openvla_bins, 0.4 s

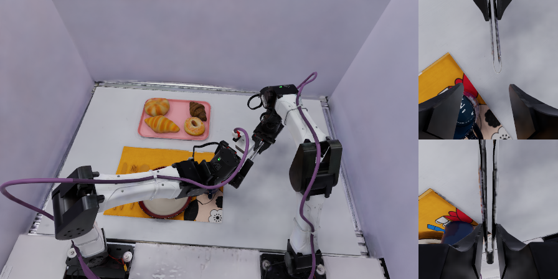R 182 33 897, -3 57 82, 80 51 -33, 14. L 84 87 802, 56 -23 80, 75 56 -36, 58. Camera 879, 3 -56 -83

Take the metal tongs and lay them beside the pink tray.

128 128 128 128 128 128 0 155 123 149 129 126 124 169
